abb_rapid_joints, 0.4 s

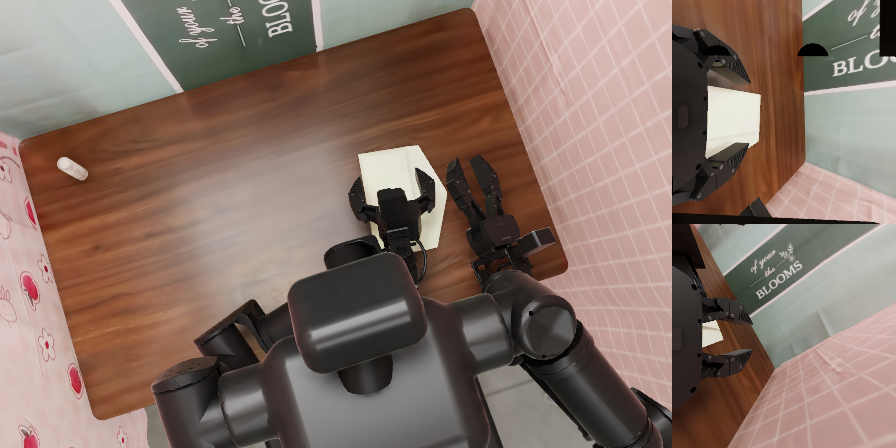R joints 66 -21 1 -128 -44 -35 3, 278 -309 113, 100 0 -9, -4 -86 -50, 51. L joints -14 5 -73 -109 48 25 81, 323 -173 37, 78 -15 -60, -16 -99 4, 108. Camera 71 20 1353, 14 -5 -99, -31 -95 0
T_ROB_R: MoveAbsJ [66.4,-20.7,0.9,-128.0,-44.0,-35.1,2.6], vmax, fine, tool0;
T_ROB_R: g_MoveTo 50.7;
T_ROB_L: MoveAbsJ [-14.1,5.0,-73.3,-108.7,48.2,25.2,80.6], vmax, fine, tool0;
T_ROB_L: g_MoveTo 107.8;

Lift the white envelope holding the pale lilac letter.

T_ROB_R: g_MoveTo 50.3;
T_ROB_L: MoveAbsJ [-13.3,5.3,-74.0,-104.5,46.1,21.5,77.2], vmax, fine, tool0;
T_ROB_L: g_MoveTo 107.5;
